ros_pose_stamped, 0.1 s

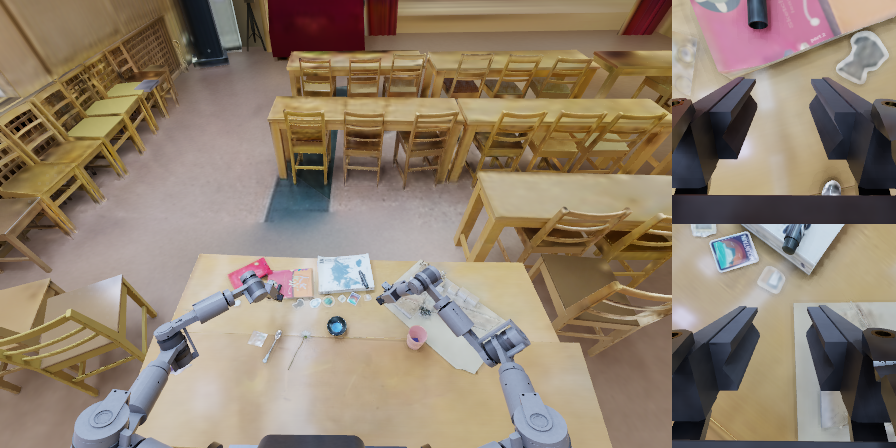R 644 -230 139, 41 20 -89, 65 -75 13, 33. L 653 270 100, 29 -7 -95, -28 -96 -1, 37. Camera -54 -45 1370, 68 2 -73, 1 -100 -2
right_pose: {position: {x: 0.6438, y: -0.2298, z: 0.1392}, orientation: {x: -0.905, y: -0.354, z: -0.234, w: 0.018}}
right_gripper: {position: 0.0326}
left_pose: {position: {x: 0.6529, y: 0.2704, z: 0.1001}, orientation: {x: 0.979, y: -0.138, z: 0.152, w: 0.016}}
left_gripper: {position: 0.0368}

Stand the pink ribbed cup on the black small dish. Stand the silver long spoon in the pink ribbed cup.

right_pose: {position: {x: 0.5920, y: -0.2631, z: 0.1519}, orientation: {x: -0.881, y: -0.441, z: -0.170, w: -0.002}}
right_gripper: {position: 0.0342}
left_pose: {position: {x: 0.6060, y: 0.2678, z: 0.0965}, orientation: {x: 0.984, y: -0.153, z: 0.094, w: 0.009}}
left_gripper: {position: 0.0416}
